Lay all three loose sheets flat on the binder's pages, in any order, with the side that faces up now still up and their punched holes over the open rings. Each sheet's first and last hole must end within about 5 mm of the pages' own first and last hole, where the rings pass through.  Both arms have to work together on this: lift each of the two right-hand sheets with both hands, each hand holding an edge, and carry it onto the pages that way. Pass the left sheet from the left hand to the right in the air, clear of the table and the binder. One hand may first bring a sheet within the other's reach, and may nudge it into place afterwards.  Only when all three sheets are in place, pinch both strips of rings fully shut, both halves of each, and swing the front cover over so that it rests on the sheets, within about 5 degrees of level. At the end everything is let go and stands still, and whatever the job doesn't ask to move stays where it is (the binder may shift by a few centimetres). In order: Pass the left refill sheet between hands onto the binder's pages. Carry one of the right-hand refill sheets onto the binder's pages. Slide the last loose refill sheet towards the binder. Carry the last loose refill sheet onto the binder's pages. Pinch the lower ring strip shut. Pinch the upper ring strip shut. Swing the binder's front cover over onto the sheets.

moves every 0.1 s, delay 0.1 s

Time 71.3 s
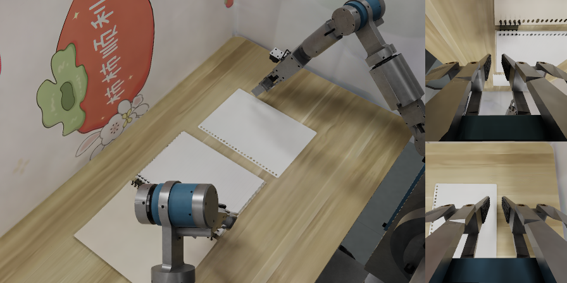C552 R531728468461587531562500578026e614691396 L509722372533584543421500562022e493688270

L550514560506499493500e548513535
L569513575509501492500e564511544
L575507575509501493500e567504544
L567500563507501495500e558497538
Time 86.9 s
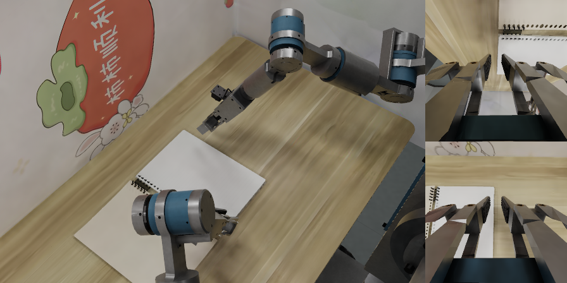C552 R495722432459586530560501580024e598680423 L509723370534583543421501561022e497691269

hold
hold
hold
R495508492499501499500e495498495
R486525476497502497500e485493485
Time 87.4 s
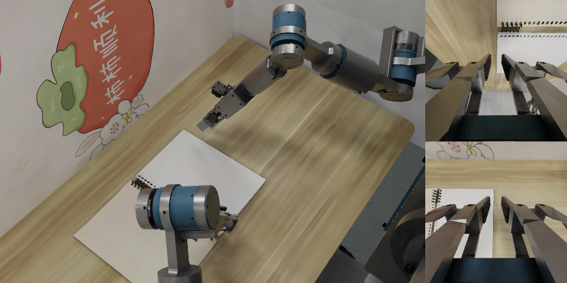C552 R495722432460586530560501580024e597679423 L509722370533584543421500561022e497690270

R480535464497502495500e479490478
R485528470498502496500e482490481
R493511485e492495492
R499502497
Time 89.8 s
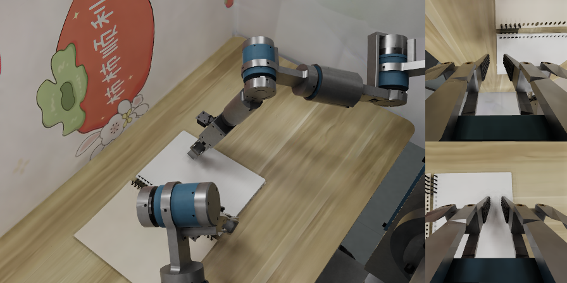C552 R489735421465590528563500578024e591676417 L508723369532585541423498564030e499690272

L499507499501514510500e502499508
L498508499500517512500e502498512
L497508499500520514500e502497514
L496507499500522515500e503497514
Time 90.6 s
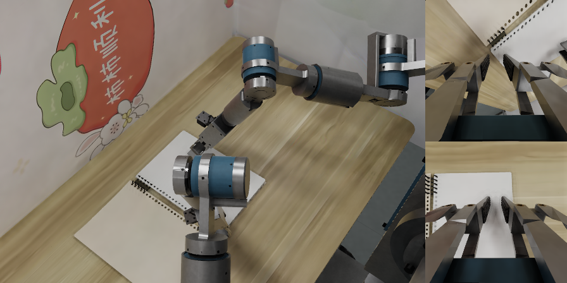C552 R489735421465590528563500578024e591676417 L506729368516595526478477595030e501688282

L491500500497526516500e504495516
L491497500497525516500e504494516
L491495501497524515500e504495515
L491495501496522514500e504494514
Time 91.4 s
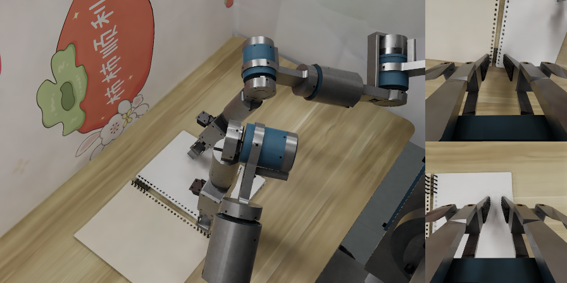C552 R489735421465590528563500578024e591676417 L498727368490598514551493586030e503684294

L495495501498509505500e502497506
L498497501498505503500e501498504
Le501499502
hold
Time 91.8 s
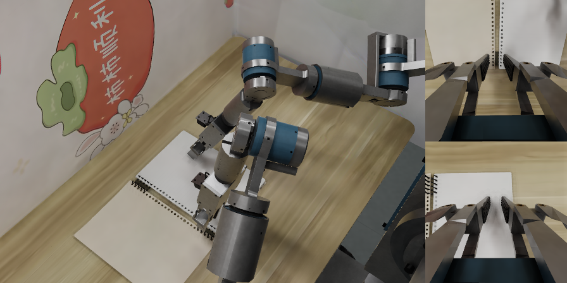C552 R489735421465590528563500578024e591676417 L497725368485598512560500580030e504683296

hold
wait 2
L500510502e510506496
L501529504501499500500e529516490
L502533501e533517488
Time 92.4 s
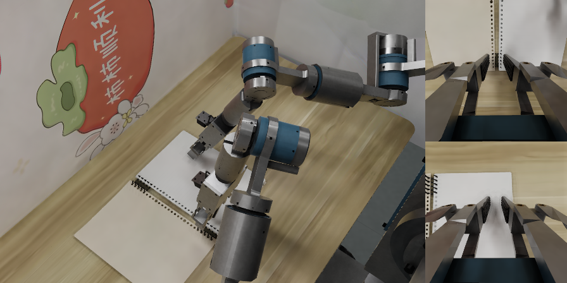C552 R489735421465590528563500578024e591676417 L496728369483598513561500579030e506684296

L502518499e518508494
L501504499
hold
hold
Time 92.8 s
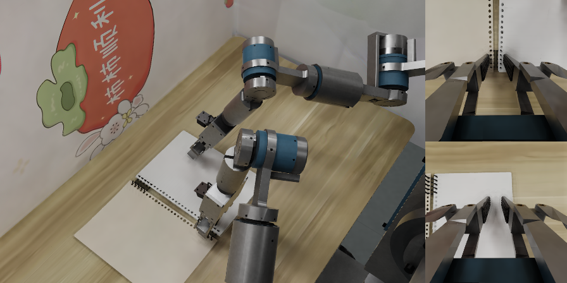C552 R489735421465590528563500578024e591676417 L497735369484598513560500580030e514688293

hold
hold
L500500500500500500485
L500500500500500500485
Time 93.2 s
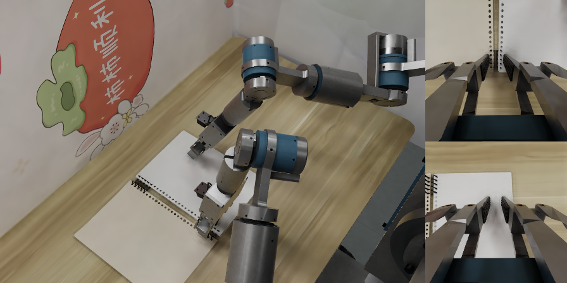C552 R489735421465590528563500578024e591676417 L497735369484598512560500580028e514688293

L500500500500500500489
hold
hold
hold
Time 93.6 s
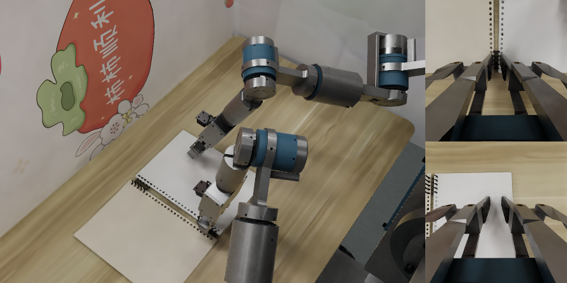C552 R489734421465589528563500578024e591676417 L497734369483598513560500580015e514688293

hold
hold
hold
hold
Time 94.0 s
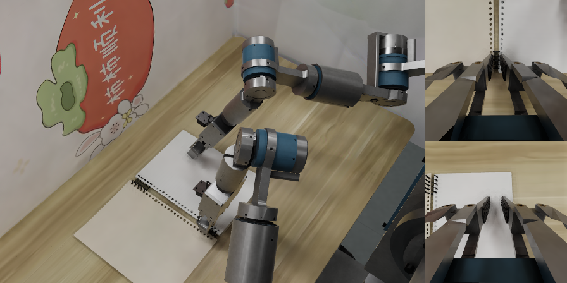C552 R489735421465589528563500578024e591676417 L497734369483598513560500580015e514688293

hold
hold
hold
hold
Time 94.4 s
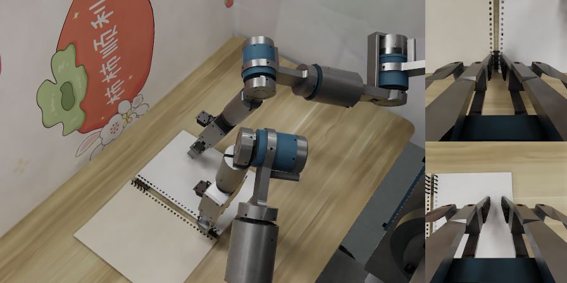C552 R489735421465589528563500578024e591676417 L497734369483598513560500580015e514688294

L500493500
L500486500
L500490501
L500497501e492497502
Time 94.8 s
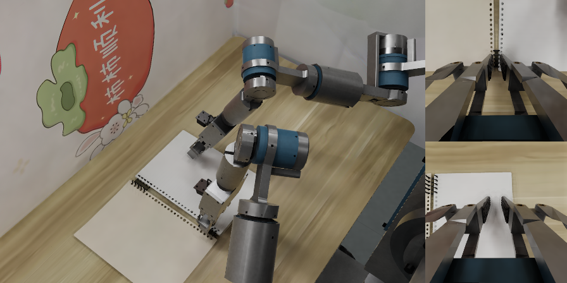C552 R489735421465589528563500578024e591676417 L497731369484598513560500580015e513687294

Le492498500
hold
hold
hold
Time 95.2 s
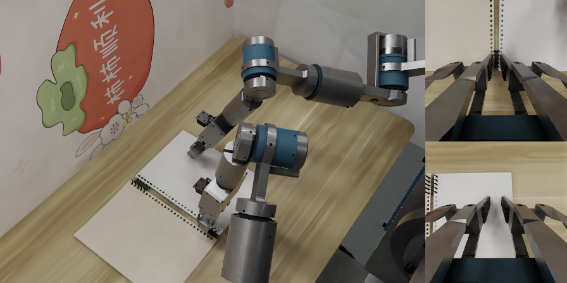C552 R489735421465589528563500578024e591676417 L497731369484598512560500580015e512687295

L499487500500500500517
L500474500500500500517
L500482501500500500511
L500495501e492496503
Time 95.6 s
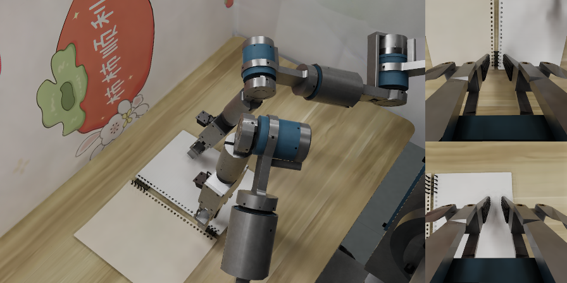C552 R489735421465589528563500578024e591676417 L497725369483598513560500580029e511685297

Le492498500
hold
hold
hold
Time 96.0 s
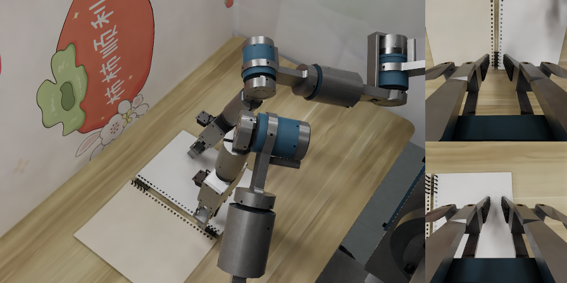C552 R489735421465589528563500578024e591676417 L497724369484598512560500580029e509684298

L498501503e497498502
L493502511499502501500e491493505
L485504521499504502500e483487510
L477505530499505503500e476480514
L470505534498504502500e472473517
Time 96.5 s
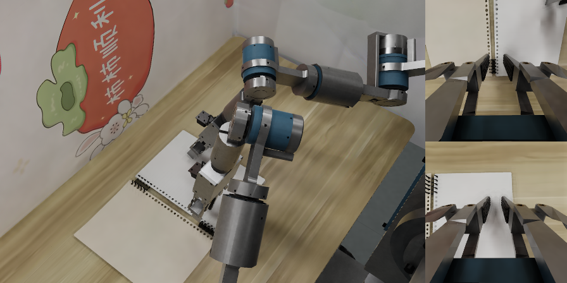C552 R489735421465589528563500578024e591676417 L493726375483598512563502577029e505680301

L464504535498503501500e469468518
L459502534e469464517
L456499532500499500500e470462516
L455496528501497499500e473460514
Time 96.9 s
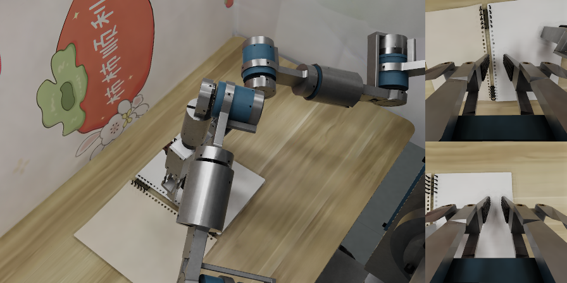C552 R489735421465589528563500578024e591676417 L478728389482598510566504575029e492667308

L457493524502496498500e476462512
L461491518502496498500e482467509
L470490513502496499500e487474507
L482493508502497499500e492484504
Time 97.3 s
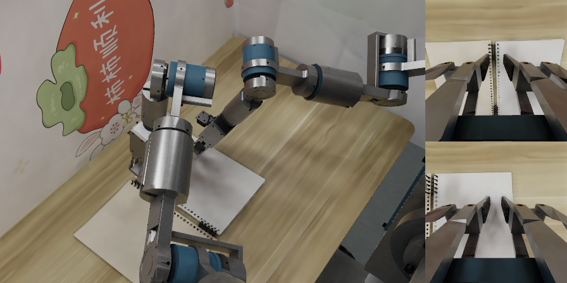C552 R489735421465589528563500578024e591676417 L461726398483598512562501578029e484653312

L493497503e497494501
hold
hold
hold
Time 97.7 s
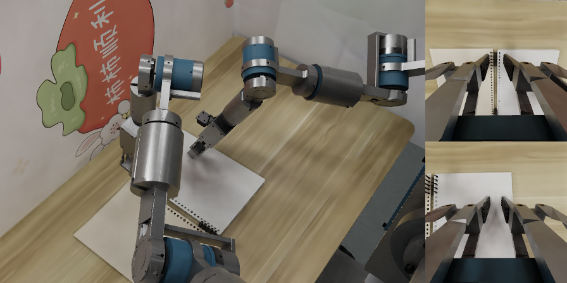C552 R489735421465589528563500578024e591676417 L458724399484598513561500579029e482650312

hold
L500511500e502504500
L500530499e505512497
L500534497e506513496
L500518497e503507498
L500504499
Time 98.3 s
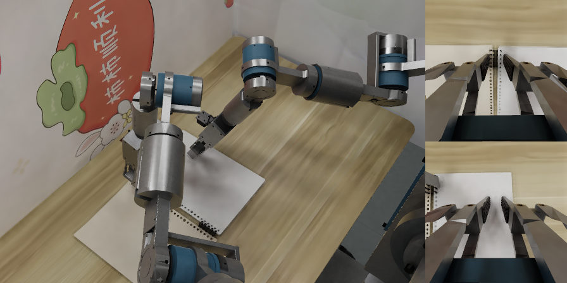C552 R489735421465589528563500578024e591676417 L458734399485598513560499580029e483654311

hold
hold
hold
L500500500500500500485
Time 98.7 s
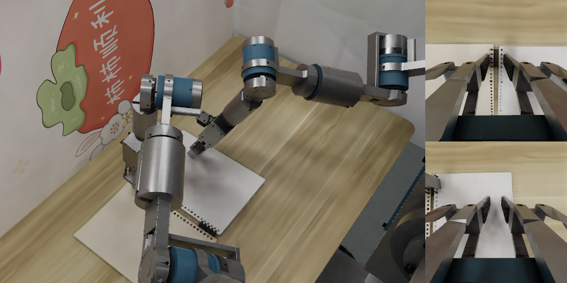C552 R489735421465589528563500578024e591676417 L458735399485598513560499580029e483654311

L500500500500500500485
L500500500500499500489
hold
hold
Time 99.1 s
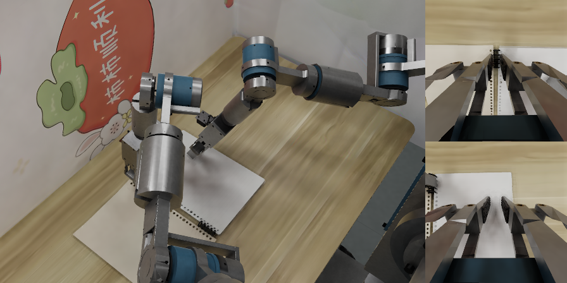C552 R489734421465589528563500578024e591676417 L457734399484598513560499580015e483654311

hold
hold
hold
hold
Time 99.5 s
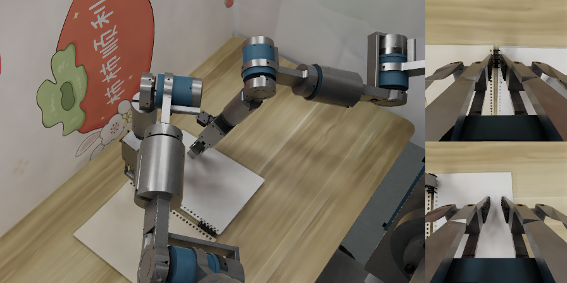C552 R489734421465589528563500578024e591676417 L457734399484598513560499580015e483654311

hold
hold
hold
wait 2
L500493500
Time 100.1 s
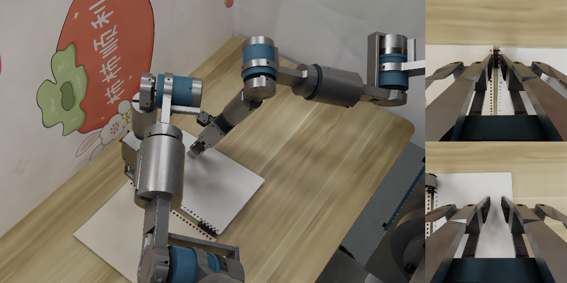C552 R489734421465589528563500578024e591676417 L457734399484598513560499580015e483654311

L500486500
L500490500
L500497501
hold
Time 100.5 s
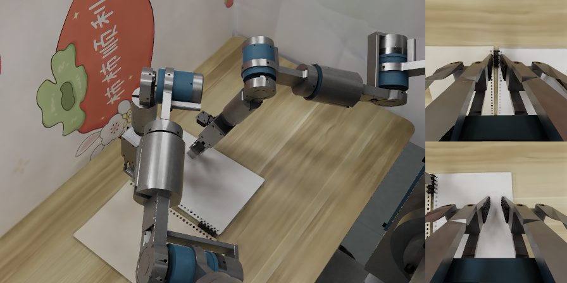C552 R489734421465589528563500578024e591676417 L457731399484598513560500580015e483653312

hold
hold
R500476500500500500477 L500487500500500500517
R500452500500500500477 L500474500500500500517
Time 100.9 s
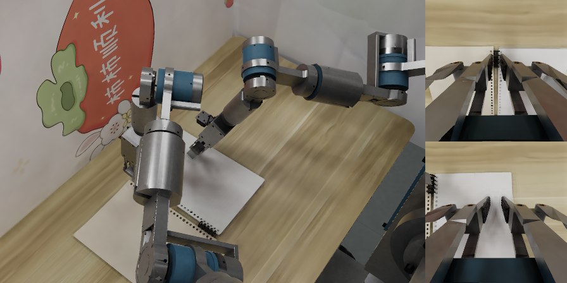C552 R489733421466590528563500578019e591675417 L457730399484598512560500580017e483653312

R498466500500500501488 L500481501500500500511
R499491499 L500495500
hold
hold
